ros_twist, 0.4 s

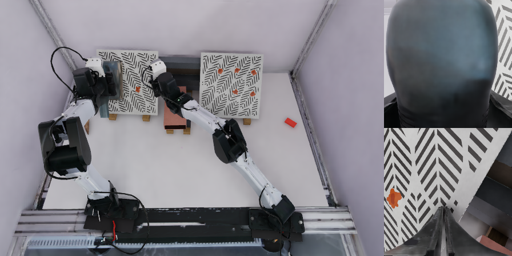R 532 218 130, 77 60 -21, 61 -79 0, 0. L 474 413 165, 91 6 -40, 7 -100 1, 65. Camera -173 -6 928, 51 4 -86, 8 -100 0

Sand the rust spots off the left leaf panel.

right_twist: {linear: {x: 0.000, y: 0.000, z: 0.000}, angular: {x: 0.00, y: 0.00, z: 0.00}}
right_gripper: {position: 0.000}
left_twist: {linear: {x: -0.010, y: -0.123, z: 0.014}, angular: {x: 0.00, y: 0.02, z: 0.03}}
left_gripper: {position: 0.023}
